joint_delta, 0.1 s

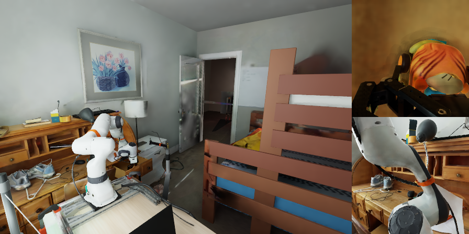R joints -41 63 -6 -97 80 170 39, 390 -497 42, 27 -15 -95, 29 -93 23, 89. Camera -1081 362 971, 68 -70 -21, -72 -70 0

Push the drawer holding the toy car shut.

R501493498497501504505499
